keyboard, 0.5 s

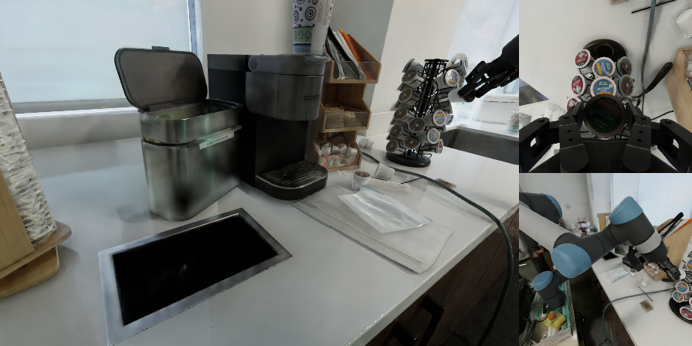R 578 59 708, -13 76 63, -98 0 -21, 47. Camera 320, 2 41 91, 100 -4 0

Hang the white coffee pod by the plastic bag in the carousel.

> d1 f8 w26 k3 q2 l1 x40
